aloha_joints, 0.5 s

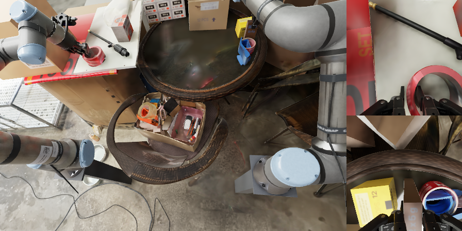R joints -81 -138 -55 -77 92 99, 809 -472 113, 0 4 -100, -100 -1 0, 26. L joints -83 -80 -116 -56 86 11, 496 388 277, 32 -3 -95, -9 -100 0, 25. Camera -122 -203 848, 43 18 -89, 8 -98 -16
[-1.451, -1.389, -2.019, -0.982, 1.508, 0.192, 0.29, -1.406, -2.409, -0.958, -1.337, 1.609, 1.721, 0.29]

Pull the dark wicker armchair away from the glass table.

[-1.464, -1.330, -1.966, -1.098, 1.526, 0.182, 1.00, -1.401, -2.361, -0.908, -1.439, 1.607, 1.714, 1.00]
